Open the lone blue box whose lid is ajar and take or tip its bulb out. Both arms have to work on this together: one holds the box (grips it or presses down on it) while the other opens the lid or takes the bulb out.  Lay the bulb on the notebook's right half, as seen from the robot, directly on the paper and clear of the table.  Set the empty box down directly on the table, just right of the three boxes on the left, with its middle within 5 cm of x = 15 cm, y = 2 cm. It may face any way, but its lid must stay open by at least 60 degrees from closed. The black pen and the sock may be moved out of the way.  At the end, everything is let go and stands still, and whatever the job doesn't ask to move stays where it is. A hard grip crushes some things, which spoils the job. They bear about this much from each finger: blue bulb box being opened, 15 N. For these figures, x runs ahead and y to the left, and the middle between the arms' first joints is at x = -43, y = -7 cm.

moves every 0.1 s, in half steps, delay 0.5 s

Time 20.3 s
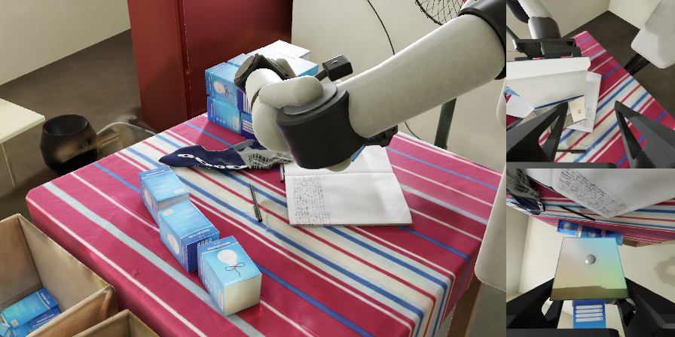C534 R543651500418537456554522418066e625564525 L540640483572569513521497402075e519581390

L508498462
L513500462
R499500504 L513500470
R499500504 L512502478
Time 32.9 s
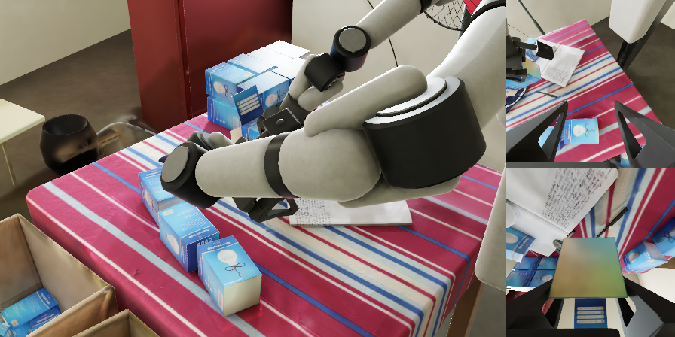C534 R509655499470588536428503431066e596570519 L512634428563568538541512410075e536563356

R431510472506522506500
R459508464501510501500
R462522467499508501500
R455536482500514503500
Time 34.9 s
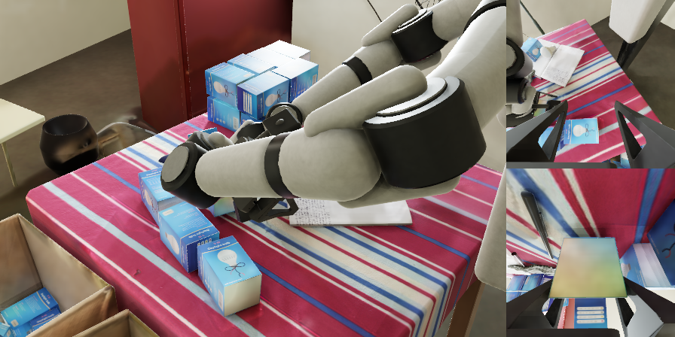C534 R481678491475584549411500454066e571596493 L512634428563568538541512410075e536563356

R497508494
R500510494
R500506494
R501506496
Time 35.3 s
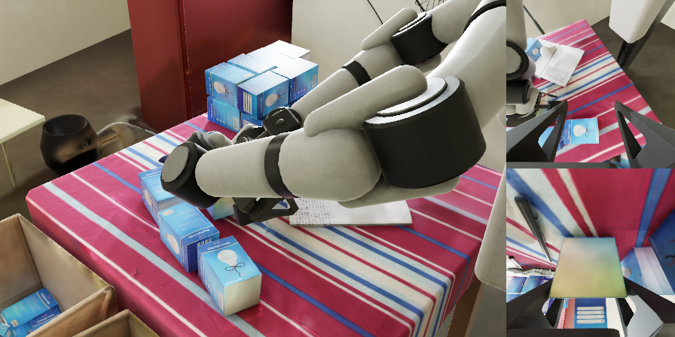C534 R481680491475584549411500454066e571597492 L512634428563568538541512410075e536563356

R501506496
R500506494
R500506494
R501506496
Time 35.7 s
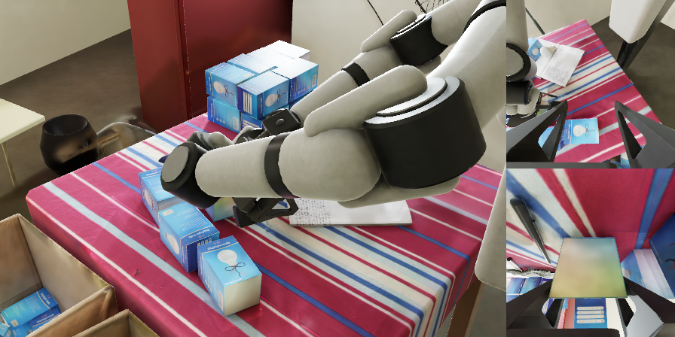C534 R481681491475583549411500454066e571597491 L512634428563568538541512410075e536563356

R501504496
R501504496
R501504496
R501504496
R501502496
R500502497
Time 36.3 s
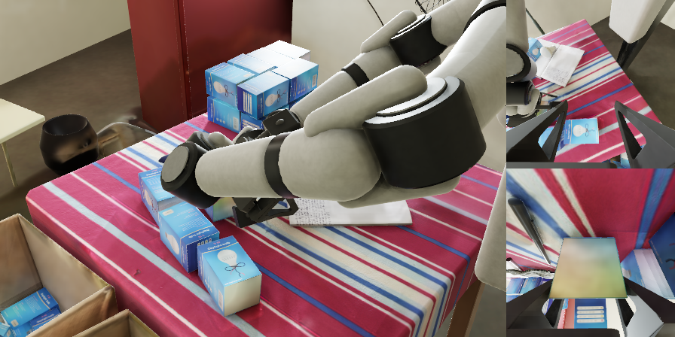C534 R481681491475583549411500454066e571597491 L512634428563568538541512410075e536563356

R500502497
R501502496
R503504497
R501502499
R501502499
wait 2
R501502499500502500523
R501502499500502500523
R499498501500502500514
R496490504
R496492504
R499494504
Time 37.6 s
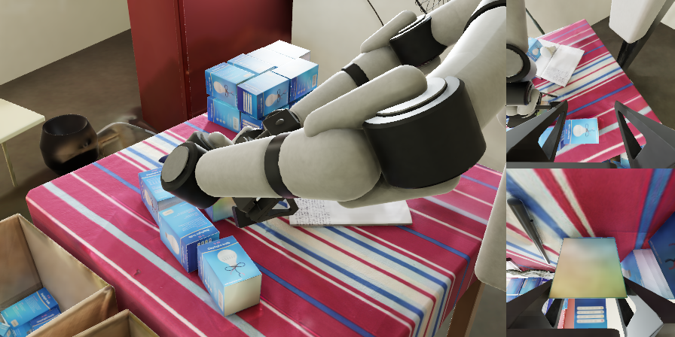C534 R481682491475584548411500454074e571598491 L512634428563568538541512410075e536563356

R500482500
R503468497
R504448493
R509438497
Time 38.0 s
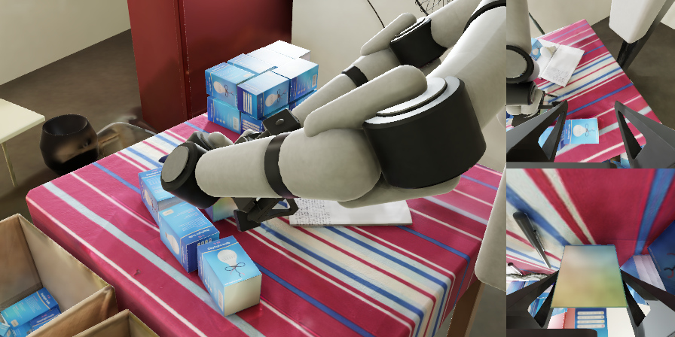C534 R481683490475584548411500454087e571598491 L512634428563568538541512410075e536563356

R514430495
R517424486
R522418473
R524414468
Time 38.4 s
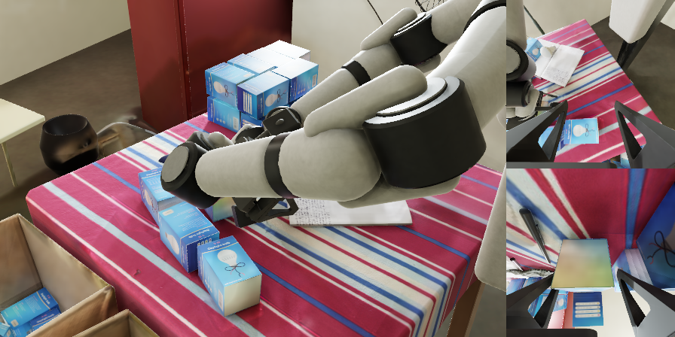C534 R480676487474585546412498453087e571595493 L512634428563568538541512410075e536563356

R522426473
R519440479e501446501
R513470496e501464499
R503486506
